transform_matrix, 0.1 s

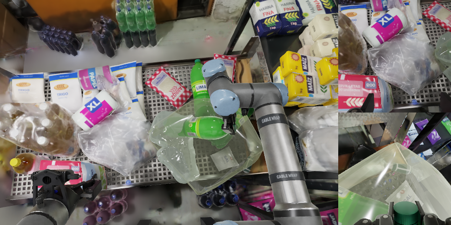R 551 -222 214, -49 -37 -79, -85 40 34, 31. L 379 306 414, 46 0 -89, 0 -100 0, 87. Camera 365 46 1082, 29 -1 -96, -3 -100 0
right matrix: -0.188 -0.851 -0.491 0.551 -0.839 0.399 -0.370 -0.222 0.511 0.343 -0.789 0.214; gripper: 0.031
left matrix: 0.887 -0.001 0.462 0.379 0.000 -1.000 -0.002 0.306 0.462 0.002 -0.887 0.414; gripper: 0.087

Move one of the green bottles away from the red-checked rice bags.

right matrix: -0.248 -0.815 -0.524 0.529 -0.831 0.457 -0.317 -0.221 0.498 0.357 -0.791 0.207; gripper: 0.000
